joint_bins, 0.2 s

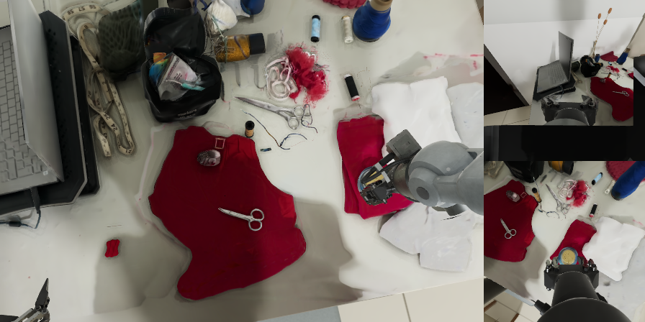R joints 61 38 -144 114 110 -17 12, 369 -316 58, 19 9 -98, 46 -89 1, 62. L joints 117 -69 -73 -137 -23 34 32, 292 337 208, 78 -20 -59, -26 -97 -1, 89. Camera 159 -9 1215, 25 -5 -97, -18 -98 0

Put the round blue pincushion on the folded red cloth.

121 128 130 124 126 132 127 148 128 128 128 128 128 128 128 255
